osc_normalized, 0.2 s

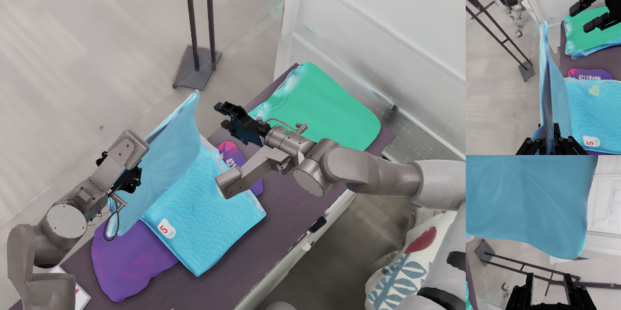R 505 -279 390, 92 2 -40, 40 0 92, 40. L 556 -80 398, 33 -73 -60, -93 -13 -35, 9. Camera 142 58 1195, 32 -32 -89, -71 -71 0

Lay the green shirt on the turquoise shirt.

[0.004, -0.166, -0.082, -0.014, 0.118, 0.002, -0.25, 0.003, 0.076, 0.010, 0.001, -0.006, 0.062, 1.00]
